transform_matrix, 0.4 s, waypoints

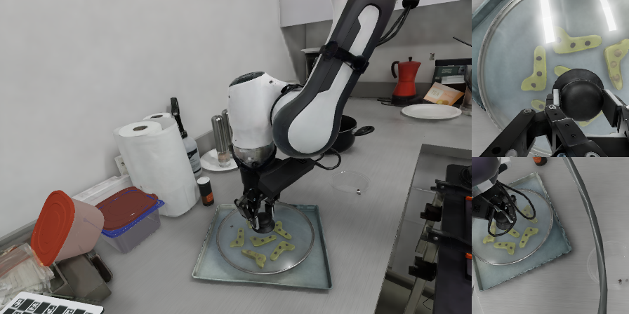R 528 229 76, -1 0 -100, 20 98 -1, 47. Camera 251 594 488, 60 -66 -45, -77 -62 -13
matrix: -0.980 0.200 -0.015 0.528 0.200 0.980 -0.004 0.229 0.013 -0.007 -1.000 0.076; gripper: 0.047

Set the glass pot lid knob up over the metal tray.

matrix: -0.980 0.199 -0.009 0.532 0.199 0.980 0.002 0.231 0.010 0.001 -1.000 0.056; gripper: 0.006
